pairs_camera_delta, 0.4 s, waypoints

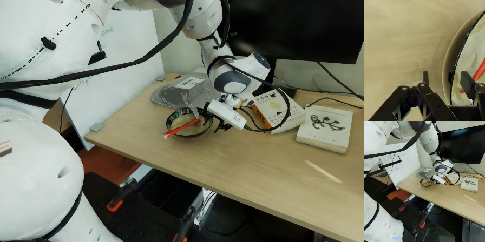R 117 24 903, -37 61 71, -84 -55 4, 50. Camera 602, -12 -80 -58

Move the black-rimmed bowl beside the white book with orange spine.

position x=+0 y=-2 z=-3 rotation rx=+0.0 ry=-0.2 rz=+0.3 grip=-43
